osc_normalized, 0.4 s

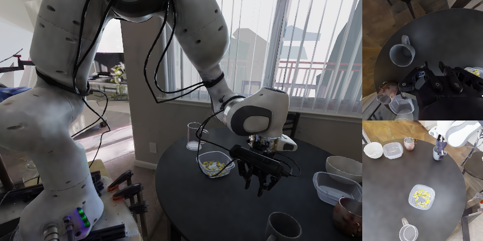R 510 -250 151, -3 0 -100, -14 99 0, 42. Camera 21 -518 611, 53 76 -38, 82 -57 1

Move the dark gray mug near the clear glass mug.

[-0.047, -0.189, -0.020, 0.002, 0.009, 0.001, 0.06]
